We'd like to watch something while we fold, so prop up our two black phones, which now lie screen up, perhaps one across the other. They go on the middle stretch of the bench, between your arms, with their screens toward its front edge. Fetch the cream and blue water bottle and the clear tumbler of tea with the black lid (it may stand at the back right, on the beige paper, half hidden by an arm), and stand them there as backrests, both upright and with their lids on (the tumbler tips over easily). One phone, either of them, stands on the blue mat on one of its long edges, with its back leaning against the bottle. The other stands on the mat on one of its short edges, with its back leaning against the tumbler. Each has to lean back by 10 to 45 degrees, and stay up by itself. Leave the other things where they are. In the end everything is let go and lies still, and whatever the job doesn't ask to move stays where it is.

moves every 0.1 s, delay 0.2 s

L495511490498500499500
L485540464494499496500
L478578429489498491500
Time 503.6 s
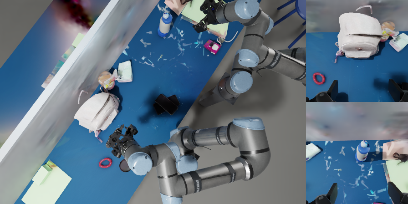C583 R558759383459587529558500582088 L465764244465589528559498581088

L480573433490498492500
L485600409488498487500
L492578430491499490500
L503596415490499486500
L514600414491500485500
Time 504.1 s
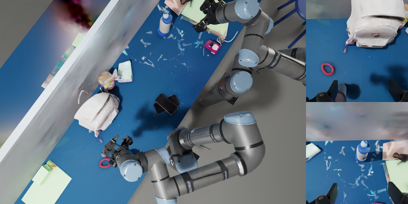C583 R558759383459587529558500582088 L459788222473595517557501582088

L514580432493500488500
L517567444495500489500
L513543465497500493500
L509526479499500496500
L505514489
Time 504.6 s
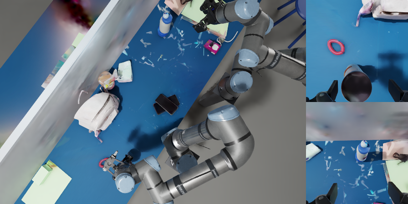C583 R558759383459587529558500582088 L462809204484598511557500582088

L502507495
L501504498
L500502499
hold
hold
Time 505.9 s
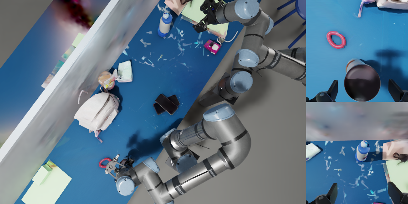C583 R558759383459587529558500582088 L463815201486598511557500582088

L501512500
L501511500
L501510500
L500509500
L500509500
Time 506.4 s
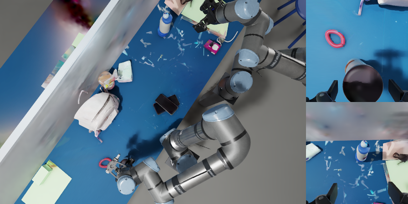C583 R558759383459587529558500582088 L463819201486598511557500582088

L500508500
L500507500
L501507500
L501506499
L501505499
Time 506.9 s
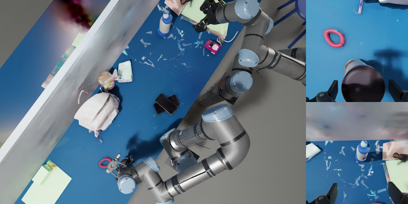C583 R558759383459587529558500582088 L463822201486598511557500582088

L500505499
L500504500
L500504500
L500504500
L500504500
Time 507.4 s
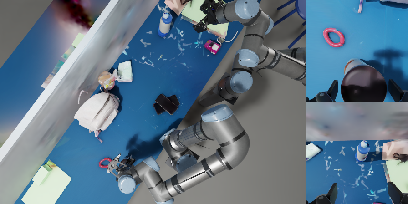C583 R558759383459587529558500582088 L463823201486598511557500582088

L500504500
L500504500
L500504500
L501505500
L501504500
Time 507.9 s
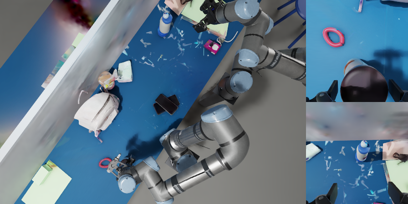C583 R558759383459587529558500582088 L463824201486598511557500582088

L501503500
hold
hold
hold
hold
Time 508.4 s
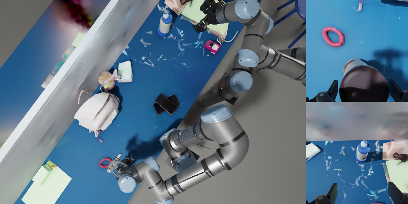C583 R558759383459587529558500582088 L463825201486598511557500582088

L499498500500500500489
L499496500499500500489
L499494500499500500480
L499493500500500500480
L500493500500500500481
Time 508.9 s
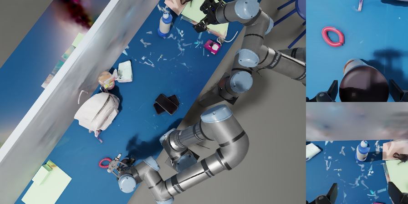C583 R558759383459587529558500582088 L463825201486598510557500582079

L500494500500500500483
L500486500500500500489
L499477500500500500489
L508465513500500500489
L517455526
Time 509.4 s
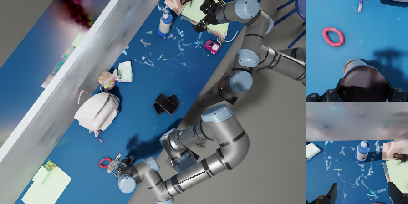C583 R558759383459587529558500582088 L464822201486598510557499582071

L526448539
L532444547
L536442552
L538441554
L538441555
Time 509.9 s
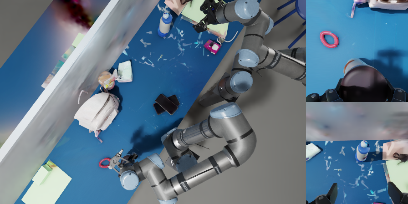C583 R558759383459587529558500582088 L471807212486598511557499582071

L539441555
L530455541
L521468528
L512481516
L506490508
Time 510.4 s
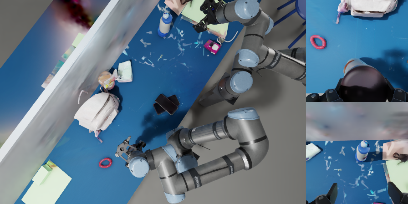C583 R558759383459587529558500582088 L481793225486598511557499582071

L503494504
L501497502
L501498501
hold
hold
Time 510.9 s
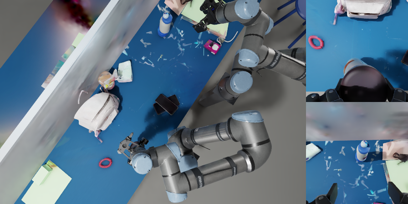C583 R558759383459587529558500582088 L482791227486598510557499582071

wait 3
L498501501
L493501506
L487501514
L479503525499500499490
L472504539
L466508555499500498490
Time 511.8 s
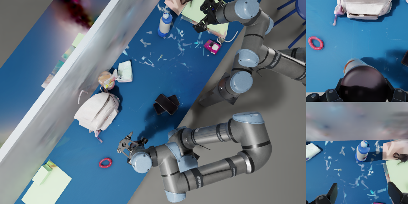C583 R558759383459587529558500582088 L479791230486598510557500582070

L463513573
L464518592
L470525610499500499490
L480532627
L489527602
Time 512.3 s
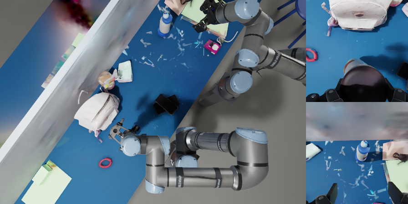C583 R558759383459587529558500582088 L470794248488599509557499582070

L500532611
L513537617
L526543627500500501490
L525536602
L535539602
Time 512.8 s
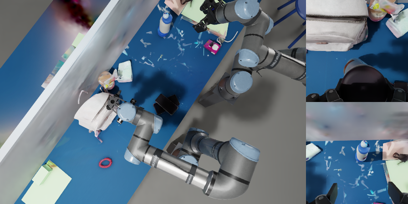C583 R558759383459587529558500582088 L468804283488599509557500582070

L541539597501500501490
L547539593
L547536582502500501490
L539529563
L527520541
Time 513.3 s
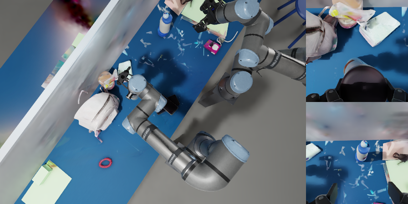C583 R558759383459587529558500582088 L481816315487599509557500582070

L517512524
L509506513
L504503507
L502502503
L501501502
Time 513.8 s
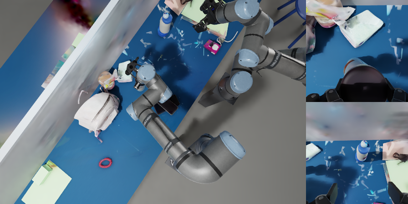C583 R558759383459587529558500582088 L486820323486599510557499582070

hold
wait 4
L500504499
L500508499
L500511499
L500513499
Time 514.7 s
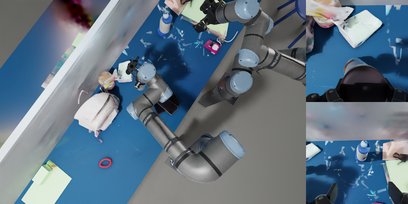C583 R558759383459587529558500582088 L487821323486598511557499582070

L500512499
L500510499
L500508499
L500506499
L500505499
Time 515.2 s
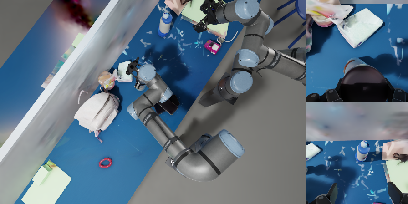C583 R558759383459587529558500582088 L487823323486598511557499582070

L500504499
L500502499499500500517
L500501499499500500517
L500500499499500500517
L501499499500500500517
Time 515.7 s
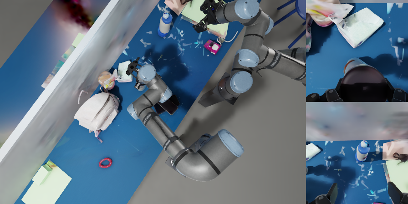C583 R558759383459587529558500582088 L486824323486599510557500582073

L501486500500500500511
L501473500
L510459486
L520448473
L520457473
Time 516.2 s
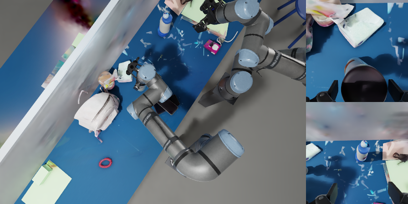C583 R558759383459587529558500582088 L487819322486599510557500582087

L516469478
L510483486
L505492492
L502496496
L501499498
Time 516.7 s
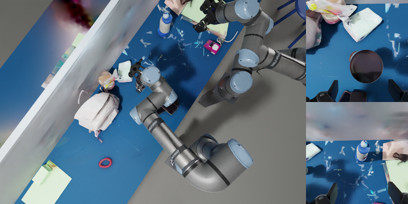C583 R558759383459587529558500582088 L491811316486599510557500582087

hold
hold
L499501501
L499501502
L499501502
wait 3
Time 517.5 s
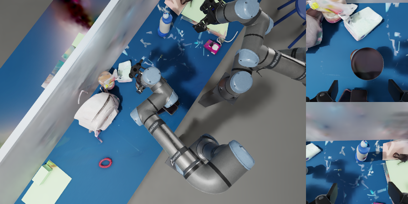C583 R558759383459587529558500582088 L492810316486599510557500582087

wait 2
L520528486494503493500
L565584451481509477500
L564583452481509477500
L604615418471513464500
L585588432477510471500
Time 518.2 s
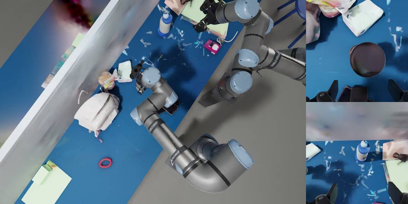C583 R558759383459587529558500582088 L501823309498600500561501579087

L566563447483507478500
L564553446484506479500
L545534462489504486500
L532524472492503490500
L520514483495502494500
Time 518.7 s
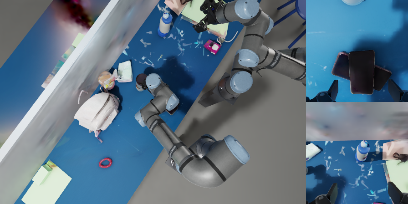C583 R558759383459587529558500582088 L520843293520596481567500574087

L511507490497501496500
L506504495
L503502497
L502501498
hold
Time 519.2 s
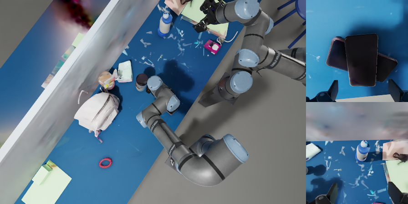C583 R558759383459587529558500582088 L525846289525594477568500573087

hold
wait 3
L499505501501499501500
L499510501
L500515501501498502500
L501517501
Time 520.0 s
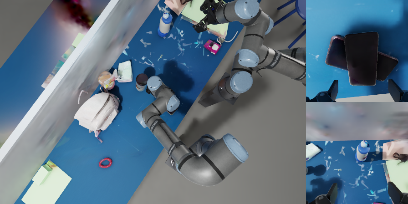C583 R558759383459587529558500582088 L525847289525594477568500573087

L501518501
L501517501501499501500
L501516500
L501514500501499501500
L501513500
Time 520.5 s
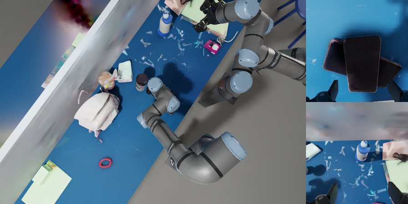C583 R558759383459587529558500582088 L525852289524594478567500574087

L501512500
L501510500501499501500
L501509500501499501491
L501508500501499500491
L501508500500499500491
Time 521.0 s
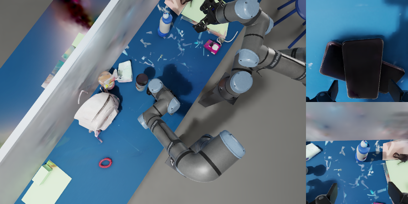C583 R558759383459587529558500582088 L525855289524595479566500575087

L501507500
L501507500
L500506500
L500505500
L500505500
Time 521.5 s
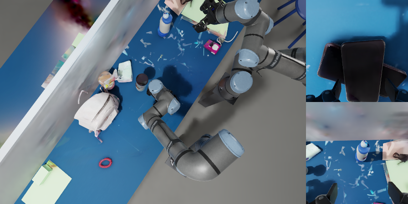C583 R558759383459587529558500582088 L526858289524595479566500575078

L501505500
L501505500
L501505500
L501505500
L500505500
